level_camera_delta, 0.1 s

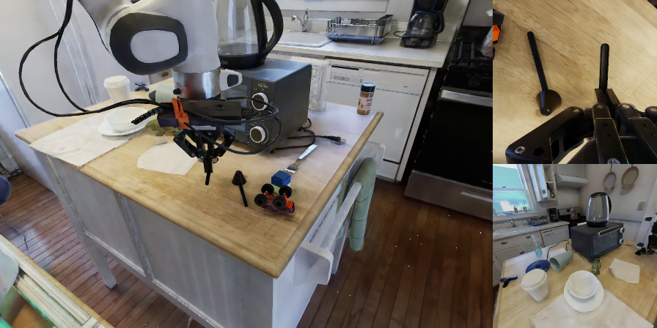R -95 347 523, 0 100 1, -100 0 -2, 7. Camera 417, -2 55 84, 100 3 0

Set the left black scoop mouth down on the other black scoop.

R539507496499490500493
